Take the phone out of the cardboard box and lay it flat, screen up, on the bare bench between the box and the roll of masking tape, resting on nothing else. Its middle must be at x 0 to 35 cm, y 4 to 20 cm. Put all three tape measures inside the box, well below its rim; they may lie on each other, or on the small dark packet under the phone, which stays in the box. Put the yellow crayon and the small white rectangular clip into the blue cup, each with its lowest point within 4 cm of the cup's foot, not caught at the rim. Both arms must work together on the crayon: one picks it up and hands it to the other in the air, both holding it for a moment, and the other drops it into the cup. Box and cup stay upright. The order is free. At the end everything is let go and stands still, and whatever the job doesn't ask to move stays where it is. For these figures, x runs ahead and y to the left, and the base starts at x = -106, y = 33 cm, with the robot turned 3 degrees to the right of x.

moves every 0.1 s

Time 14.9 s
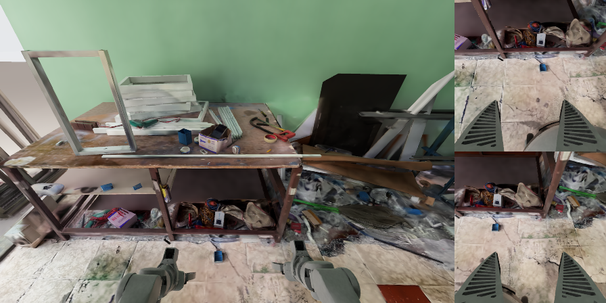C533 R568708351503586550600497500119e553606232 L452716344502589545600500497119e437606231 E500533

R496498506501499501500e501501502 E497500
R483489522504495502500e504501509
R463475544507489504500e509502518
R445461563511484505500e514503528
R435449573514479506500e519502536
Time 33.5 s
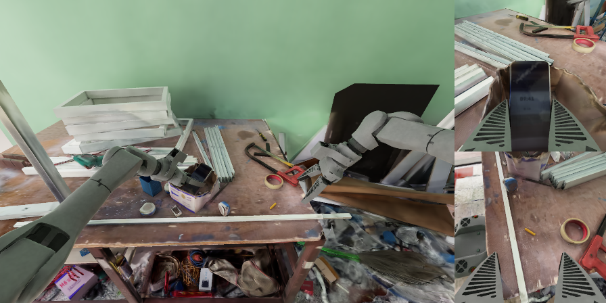C533 R573633387455589509521500598119e614552293 L464646415546572553575500434081e404574290 E500533

L500482501
L501482501
L501482501
L501482501
L500482501
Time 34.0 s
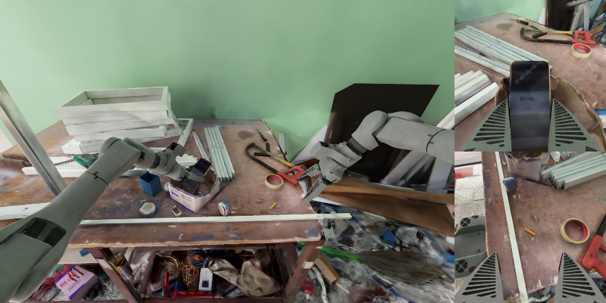C533 R573633387455589509521500598119e614552293 L464639415546572553575500434081e403572290 E500533

L500482501
L501482501
L501481501
L501481501
L500482501
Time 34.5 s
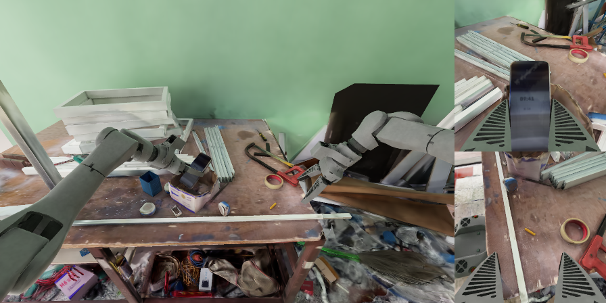C533 R573633387455589509521500598119e614552293 L464631415545572553575500434081e402569291 E500533

L500482501
L501482501
L501481501
L501481500
L500481501
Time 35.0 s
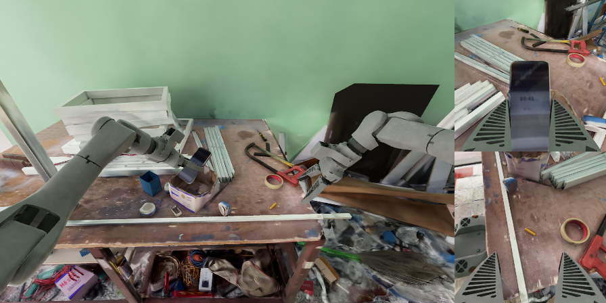C533 R573633387455589509521500598119e614552293 L463624415545572553575500434081e401567292 E500533

L501488501
L501494501
L501497500
L501497500
L501497499
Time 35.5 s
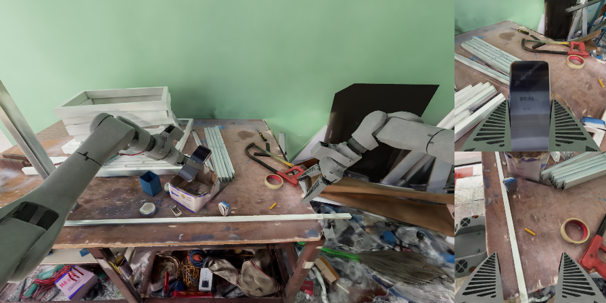C533 R573633387455589509521500598119e614552293 L464622415546572553575500434081e401566293 E500533

L501498500
hold
hold
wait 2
L500493500e499497501
L500478499e497491504
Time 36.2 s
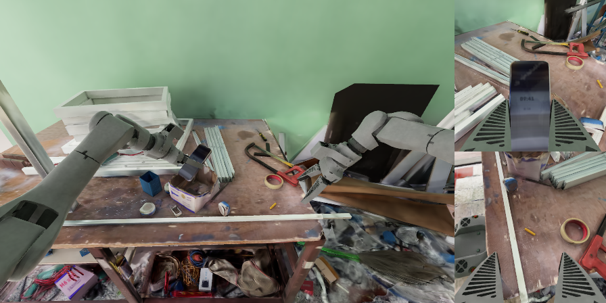C533 R573633387455589509521500598119e614552293 L464619415546572552575500434081e400565293 E500533

L500473499e496489504
L499483501e498493503
L499495501
hold
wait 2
L503500501e501500501
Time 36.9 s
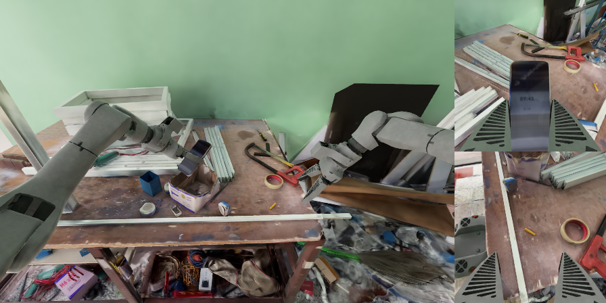C533 R573633387455589509521500598119e614552293 L464614415546572552575500434081e400562295 E500533

L516502500500503500490e503498505
L534504499500507500490e507495510
L549505500501509499490e510492515
L560505499501510499490e513489518
L565506496501511499490e516486521
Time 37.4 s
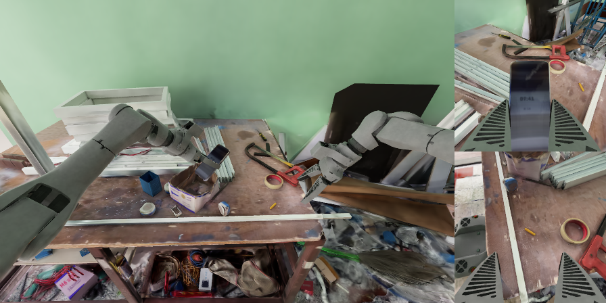C533 R573633387455589509521500598119e614552293 L487619411554572544565498424081e405559301 E500533

L568506494501511499490e518483522
L566507492501510499490e519481523
L561508492501509500490e521479522
L553510493501507500490e521478521
L544510495501505501490e521477519
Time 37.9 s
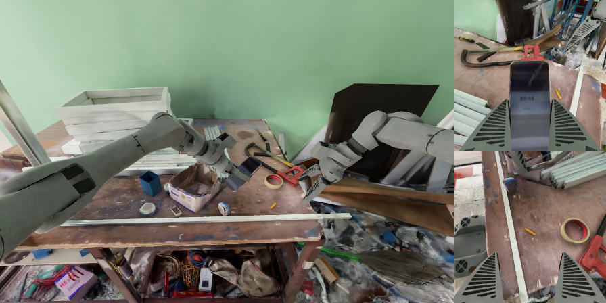C532 R573633387455589509521500598119e614552293 L518628403560573533551497414081e414550311 E500533

L532511499501503501490e520477517
L523511502501501502490e519478515
L513510507501499502490e517480512
L507508509501498502490e515482510
L501506512502497502490e512485508
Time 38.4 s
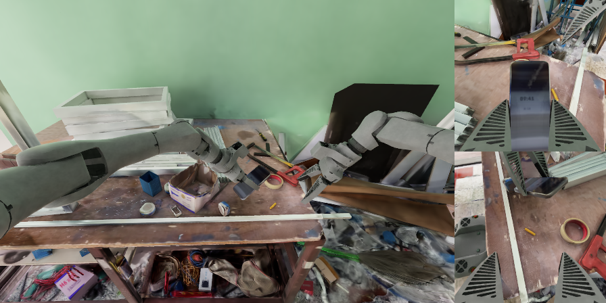C532 R573633387455589509521500598119e614552293 L526638402557576531551498414081e423541317 E500533

L499503511502498502490e509488505
L499500509e506493503
L500498506e503497502
L500499503
L500499502
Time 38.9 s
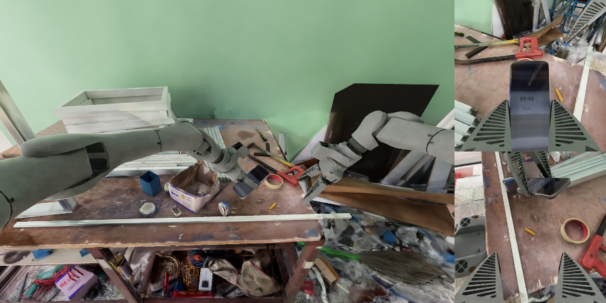C532 R573633387455589509521500598119e614552293 L525638404555576533551500414081e425538319 E500533

L500499502
L500500502
hold
L500506501500499500509
L500512501
L500517499
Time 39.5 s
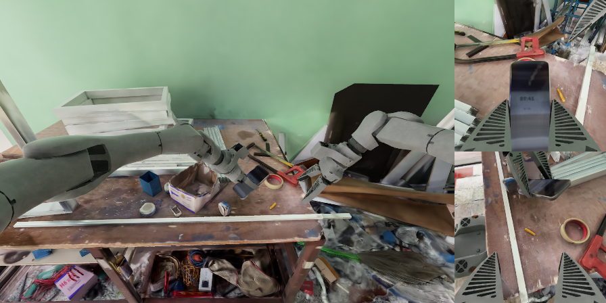C532 R573633387455589509521500598119e614552293 L525641405555576534552500415081e426539319 E500533

L500517499
L500517499
L501517499
L501517499
L501511498
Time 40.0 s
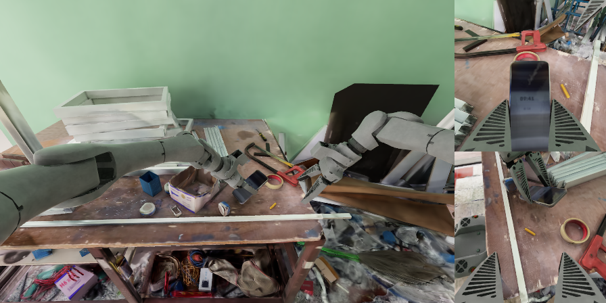C532 R573633387455589509521500598119e614552293 L525648405555576534553500415081e428543319 E500533

L501511498
L501513499
L501516498
L501515498
L501515498
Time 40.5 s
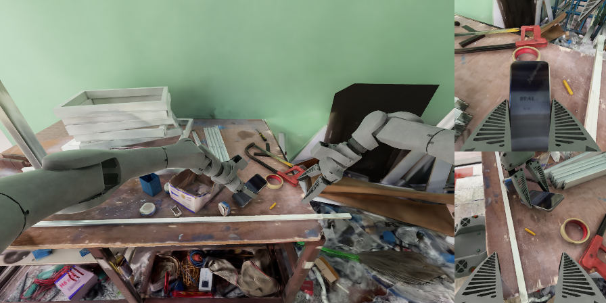C532 R573633387455589509521500598119e614552293 L525654405555576534553500415081e430546319 E500533

L501513498
L500513497
L500512498
L500511498
L501508497
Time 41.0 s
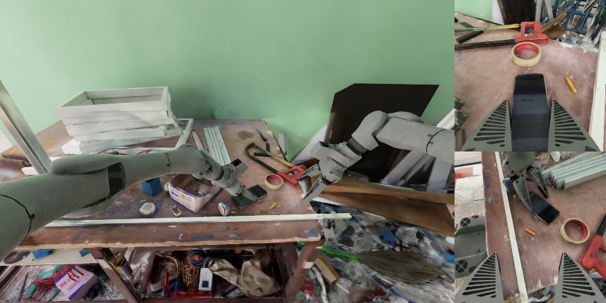C532 R573633387455589509521500598119e614552293 L525658405555576534553500415079e432548319 E500533

L500507497
L500508498
L500506498
L500504497
L500503498500501501514
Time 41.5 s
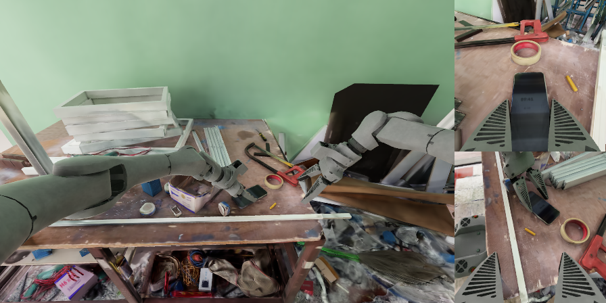C532 R573633387455589509521500598119e614552293 L526659405555576534553500415082e433549318 E500533

L500503498500501501514
L500502498500500500509
L499501498
L498496497
L496489497
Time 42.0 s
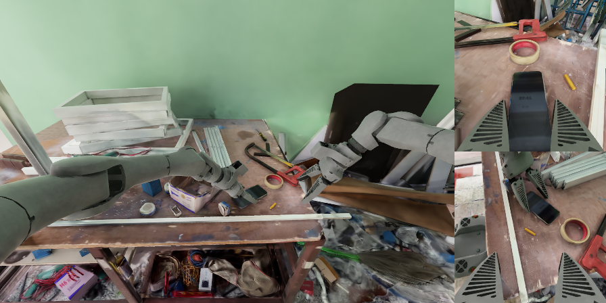C532 R573633387455589509521500598119e614552293 L525659404555576534552500415092e432549318 E500533

L494486498
L494488499
L496494500
L498498500
hold
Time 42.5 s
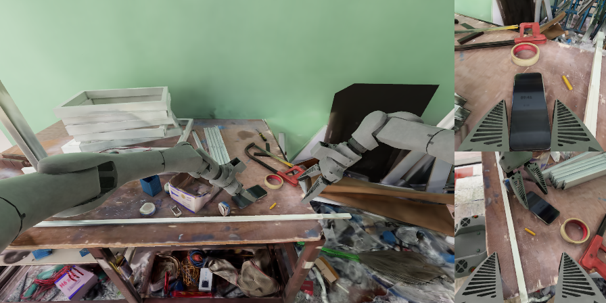C532 R573633387455589509521500598119e614552293 L524655404555576534552500415092e427546318 E500533

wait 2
L500484502e496491501
L500449504e486475502
L499422504e479463500
L497433501e481467499
L496469500e490483499
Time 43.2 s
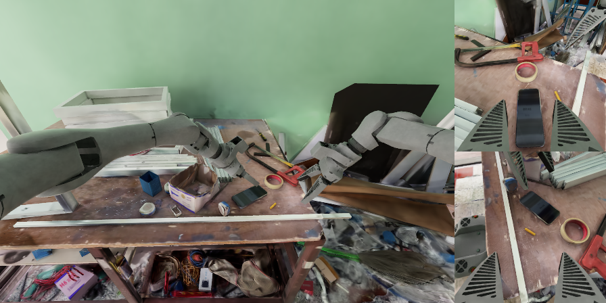C533 R573633387455589509521500598119e614552293 L524631404555576534552500415092e422536318 E500533

L497492500
hold
hold
hold
L491501503e497498499
L468501510502500503500e488493496
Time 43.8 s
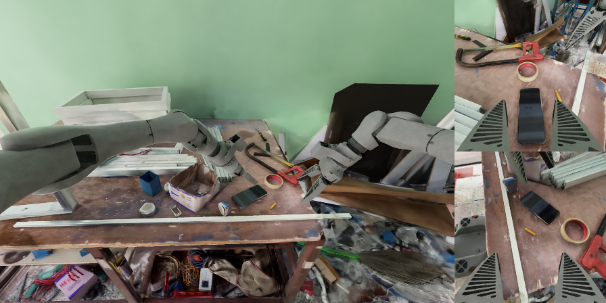C533 R573633387455589509521500598119e614552293 L520631404554577534552501415092e419533317 E500533

L436500518503500505500e476486491
L405497521503500507500e465480484
L380494518502500509500e458475477
L364492506501499509500e454474469
L356490491499498509500e452474461
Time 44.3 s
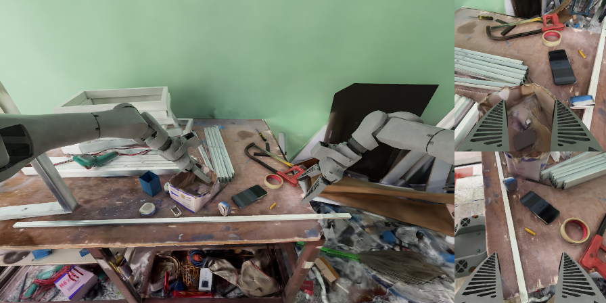C533 R573633387455589509521500598119e614552293 L467632408543584534551509414092e402524307 E500533

L358490473496498508500e454477456
L371492456494498506500e459482453
L388495446493498504500e465487453
L412497444493498502500e473492458
L439498452494499500500e481496467
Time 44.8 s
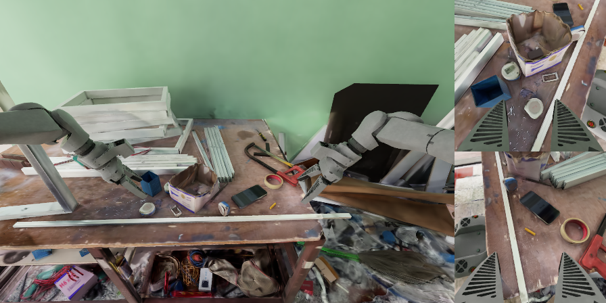C533 R573633387455589509521500598119e614552293 L411632383535591524552502414092e385517286 E500533

L466498470496499500500e489499480
L485499488e496500492
L496500497
hold
L500501498
L500501498
L500501498
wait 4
L504516504e504506509
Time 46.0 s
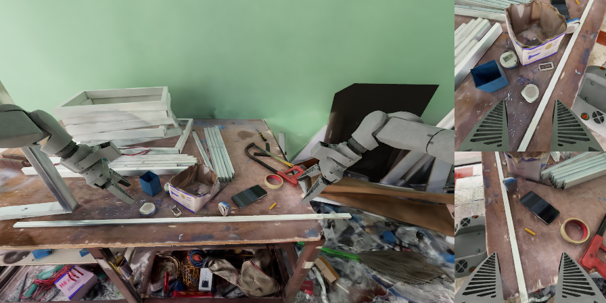C533 R573633387455589509521500598119e614552293 L406632378535591522552500415092e383518283 E500533

L514552511e514519529
L524581515e523533542
L524573508e522533536
L515539501e512519518
L506512500
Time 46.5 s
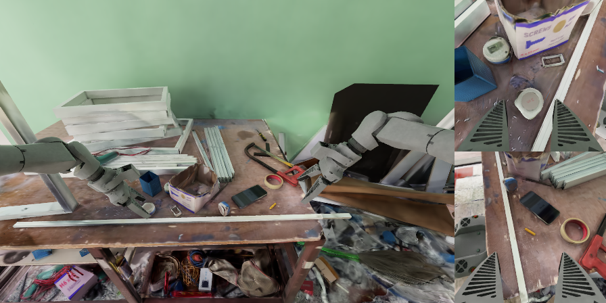C532 R573633387455589509521500598119e614552293 L413657381535592521552500415092e390527295 E500533

L501501502
L501499503
L501499503
L501499503
L500500502
hold
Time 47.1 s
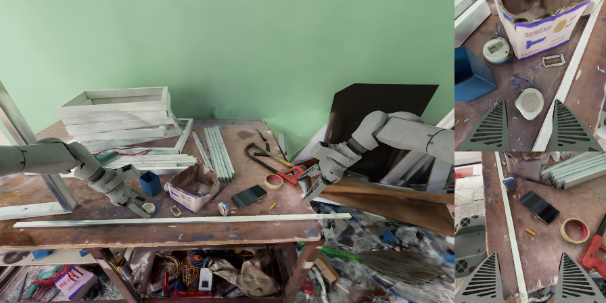C532 R573633387455589509521500598119e614552293 L413657382535591521552500415092e390527295 E500533

L500500501500500500460
L500499501500500500460
L500500500500500500460
L500500500500500500460
L500500500500500500460
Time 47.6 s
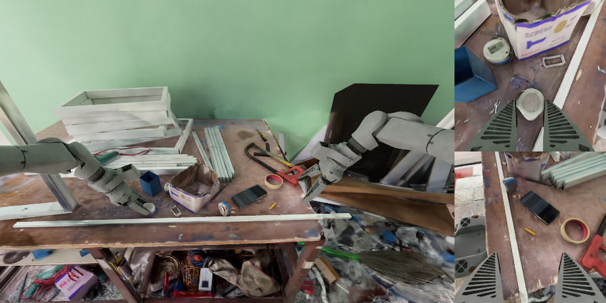C532 R573633387455589509521500598119e614552293 L413657382535591521552500415053e389527295 E500533

L500500500500500500460
L497482500e495491494
L490442499e487472480
L486411496e481460467
L488419498e484467469
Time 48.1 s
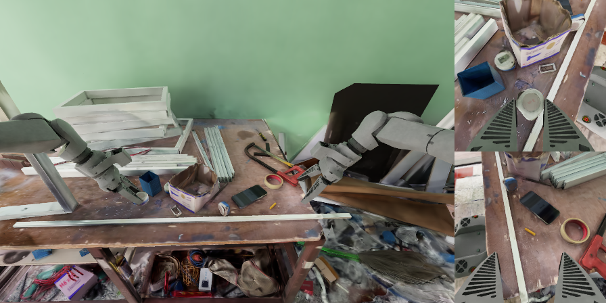C533 R573633387455589509521500598119e614552293 L410635380535591521552499415053e385518288 E500533

L493458500e492485483
L497488501
hold
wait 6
L503499505501499501490e501500503
L510496522503497502490e506500510
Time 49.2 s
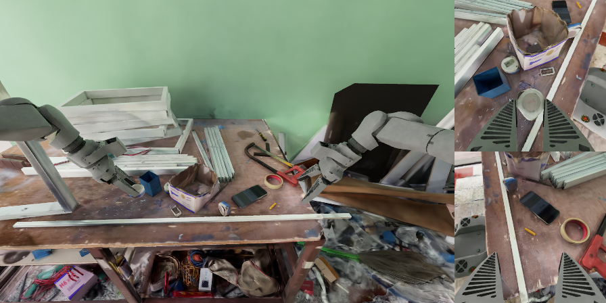C533 R573633387455589509521500598119e614552293 L410628382533591523553502416053e385515286 E500533

L522492543505495503490e512502521
L536493553506493504490e518505530
L548499552505492504490e523510534
L561502547504492503490e527515536
L568508535502492501490e529520535
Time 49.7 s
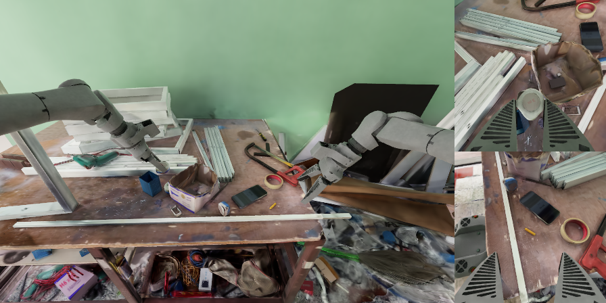C533 R573633387455589509521500598119e614552293 L431621410524589538564515425053e394518299 E500533

L569513520500492501490e529523531
L565516506498493500490e528524526
L558518495496495500490e525524521
L544517490496497500490e520520515
L527514490496498500490e512513509
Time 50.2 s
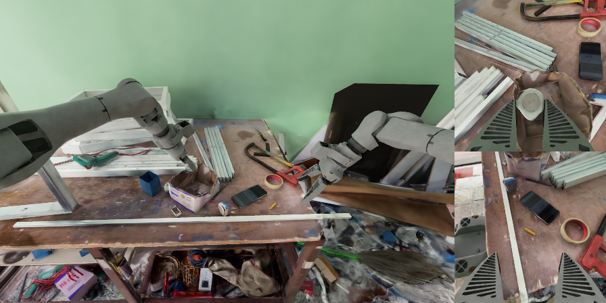C533 R573633387455589509521500598119e614552293 L458625413521590539571513431053e405528310 E500533

L510508494e505506504
L502503498
L498501501
L498501501
L498501501
L498501501
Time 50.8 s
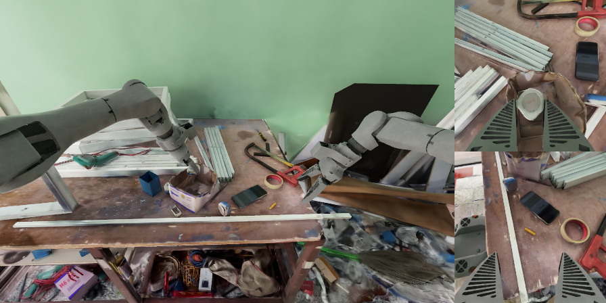C533 R573633387455589509521500598119e614552293 L460627412520591537572512431053e407530311 E500533

hold
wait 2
L501517505e504508502
L505554512500499499490e515525508
L509586510e525538510
L508577502499501500490e522534507
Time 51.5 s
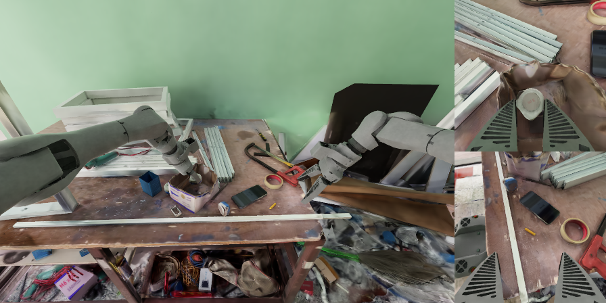C532 R573633387455589509521500598119e614552293 L460648416520590538573512432053e413538313 E500533

L506538498e511517503
L505510498
L503501499
L502500499
L502500500
L502500500
hold
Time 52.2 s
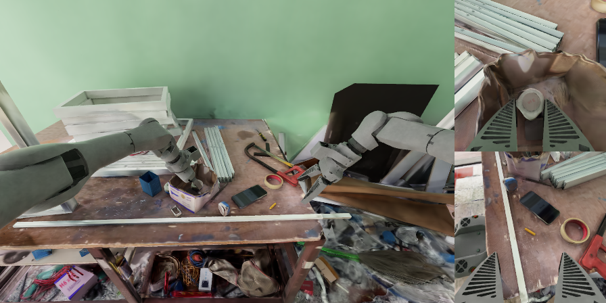C533 R573633387455589509521500598119e614552293 L461654416520590538572513432053e415542314 E500533

L501500499500500500514
L501500499500500500512
L501500500500500500511
hold
hold
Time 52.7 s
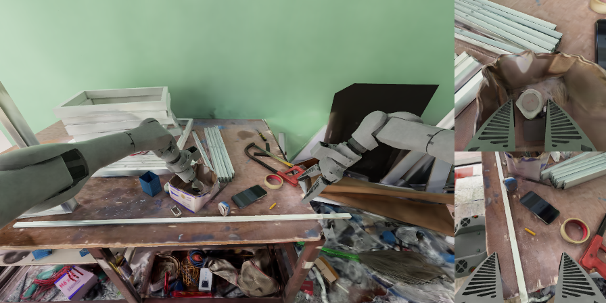C533 R573633387455589509521500598119e614552293 L462654416520590538572512432063e415541314 E500533

hold
L499484500e494493498
L497449496e483477495
L495420492e475465490
L492429493e478469490
L494465496e489484494
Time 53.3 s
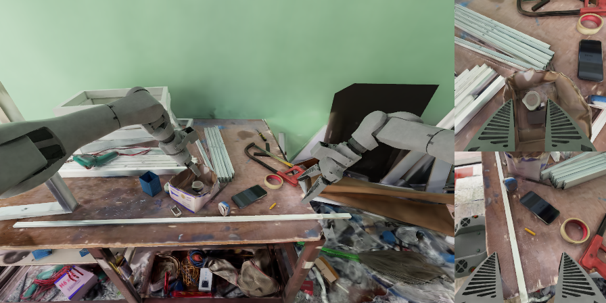C533 R573633387455589509521500598119e614552293 L461630413520590537572512432063e408532311 E500533

L497491499
hold
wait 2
L503499500500501500500e500499500
L514498501501503498500e502498501
L531495502503505496500e504498503
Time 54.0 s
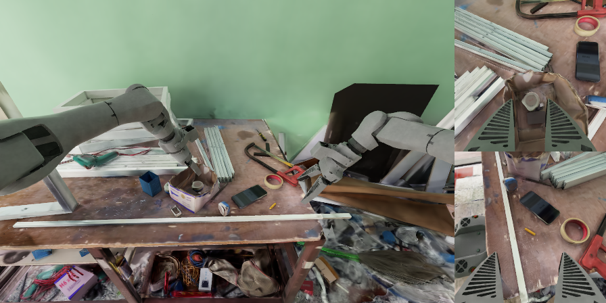C533 R573633387455589509521500598119e614552293 L464629413522590538571512430063e408530312 E500533

L548490503504507495500e507497504
L562487502505508493500e510496507
L575484499506510491500e512494507
L584479495506510489500e513493508
L591474491506509487500e515492508
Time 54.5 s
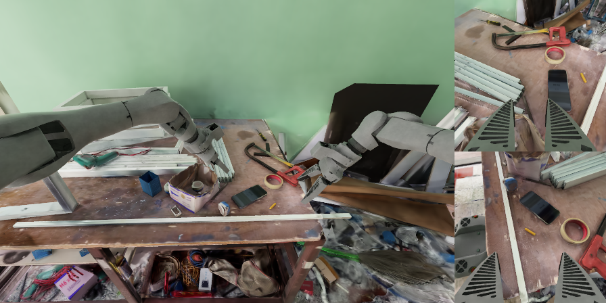C533 R573633387455589509521500598119e614552293 L498623411541582540562507422063e413528315 E500533

L595471485506508486500e517491509
L595468480505507485500e519490509
L593466476503505484500e520489509
L587467474501502484500e522488508
L578469472499499485500e522487507
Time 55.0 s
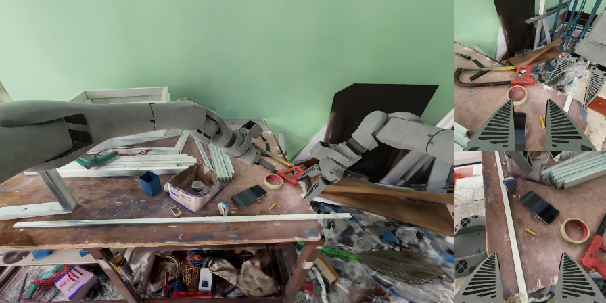C533 R573633387455589509521500598119e614552293 L543610398563567539557494418063e423523319 E500533

L568473473498496486500e522486506
L555479476496493487500e523486505
L541487481493490489500e523486504
L526497487492486493500e523486504
L512509491491483496500e524486503
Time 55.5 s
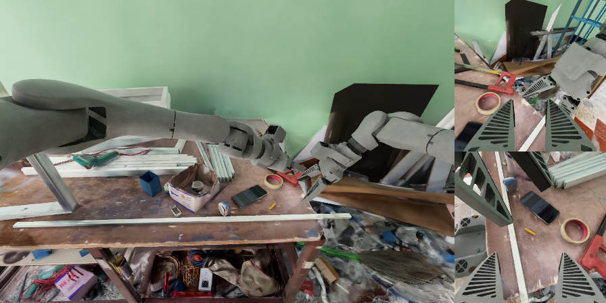C533 R573633387455589509521500598119e614552293 L562608388566561544569473433063e434517321 E500533

L497518493490481499500e523486501
L481525497490479503500e521486500
L467532499491478506500e520486500
L455536499491477508500e519487499
L445536497492477509500e518488498
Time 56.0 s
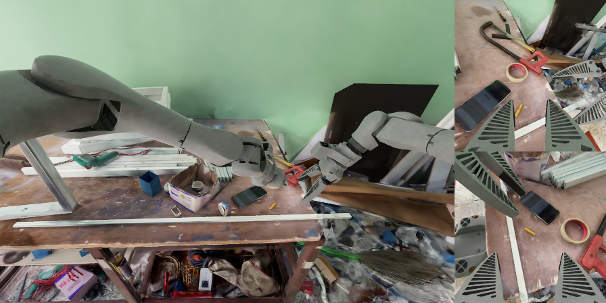C533 R573633387455589509521500598119e614552293 L545627386539576552592472472063e444511321 E500533

L437533496493478511500e516489498
L433529494494478512500e515490498
L432524492496480512500e514491498
L436519490497482512500e512492498
L443512491497484510500e510493498
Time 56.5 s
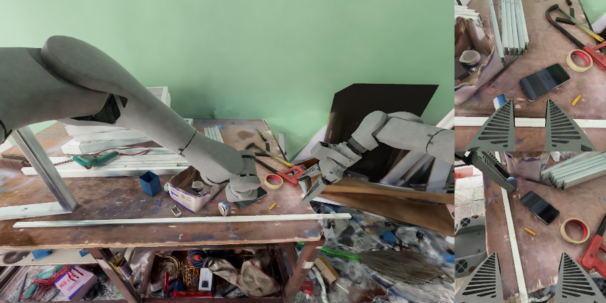C533 R573633387455589509521500598119e614552293 L509641381502586551599492510063e450507320 E500533

L453508491498487508500e507494498
L465503494499491506500e505496498
L481501496499495504500e503497499
L493500500e502499500
hold
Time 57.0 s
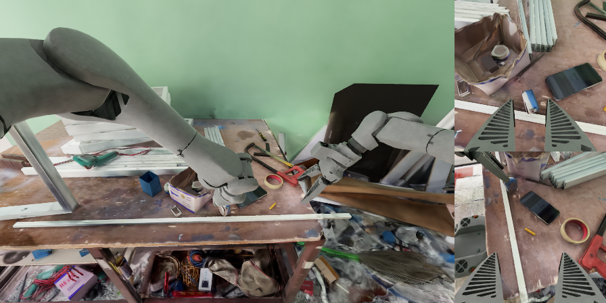C533 R573633387455589509521500598119e614552293 L497643379489587549598500522063e453506320 E500533

hold
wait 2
L498507505503498501500e506509502
L494524512507495502500e519528504
L494536515510493503500e529543504
L499530509509495502500e526538501
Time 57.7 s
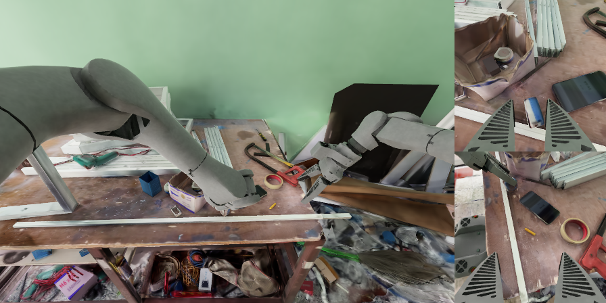C532 R573633387455589509521500598119e614552293 L494652384482581556596501529063e459515321 E500533

L503516501504499500500e513519500
L503505499
L503500501
hold
hold
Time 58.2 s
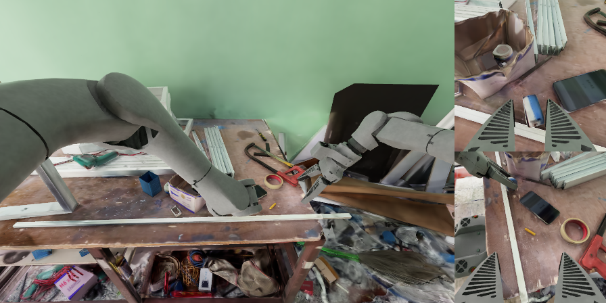C532 R573633387455589509521500598119e614552293 L494654384482580558596500529063e462519321 E500533

L501499501500500500460
L501499500500500500460
L501500500500500500460
L500500500500500500468
L500500500500500500468
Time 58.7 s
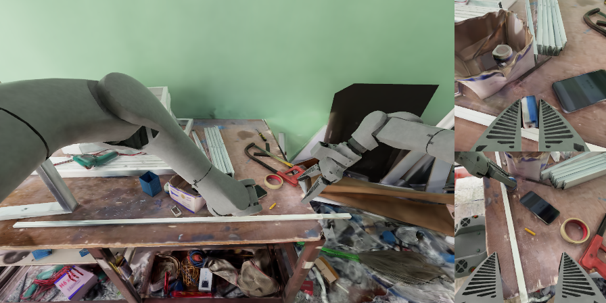C532 R573633387455589509521500598119e614552293 L494654384482579558596500529032e462518321 E500533

L500500500500500500468
L502485499e498488499
L507452498e492462496
L509426495e488443491
L506433496e489449489
L501466500e495474493
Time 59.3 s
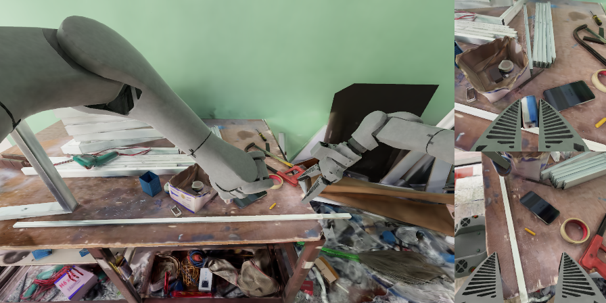C533 R573633387455589509521500598119e614552293 L498632382482580558596500529032e459502318 E500533

L498490501
L498499499
hold
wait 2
L503501500500501500490e499501500
L514500502500504497490e495502502
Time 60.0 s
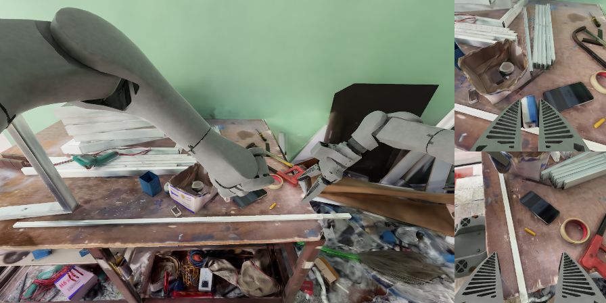C533 R573633387455589509521500598119e614552293 L499630382483580558596500528032e458501318 E500533

L529499505499508494490e489504503
L543497508499511491490e484507504
L551493511500513488490e479510505
L555489513500515487490e474512506
L554483515501517486490e469514505
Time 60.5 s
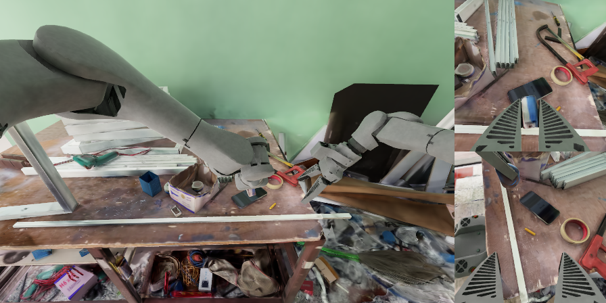C533 R573633387455589509521500598119e614552293 L524625387512580559598481505032e448504320 E500533

L549477517503518486490e465516504
L539473519504517488490e463518502
L527472521505517489490e460520500
L511475522506516491490e458521497
L493480522506514495490e457521494
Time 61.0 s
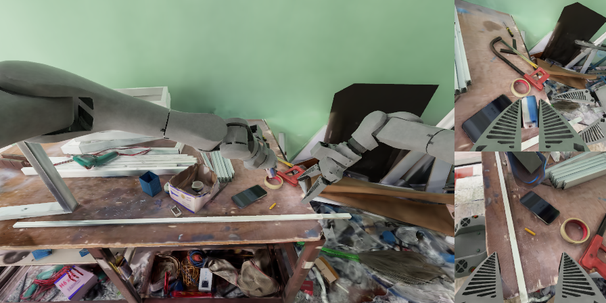C533 R573633387455589509521500598119e614552293 L542609397546568557589464471032e429513319 E500533

L477487522506513498490e457521490
L461497522506511501490e458520487
L445508520504509504490e459519484
L434516517502507507490e462518482
L423525514501504509490e465516480
